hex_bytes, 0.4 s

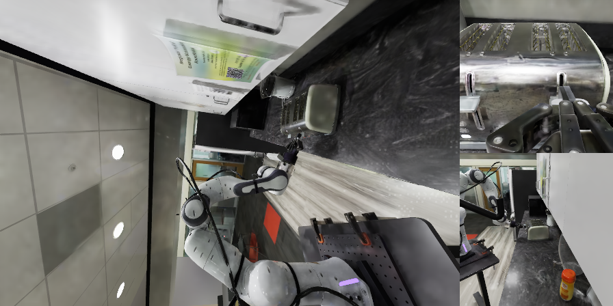R -476 476 503, 57 29 77, 81 -1 -59, 0. Camera 631, -81 15 57, 18 98 0

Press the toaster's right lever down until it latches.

7FE802808800800800FFA
